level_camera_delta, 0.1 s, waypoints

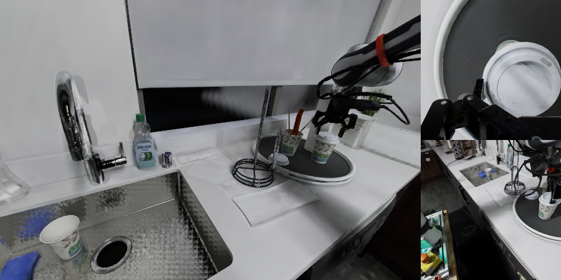R 528 259 660, 1 100 3, -97 0 23, 88. Camera 406, 2 42 91, 100 -5 0

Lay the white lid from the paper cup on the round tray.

R500499498500499500500
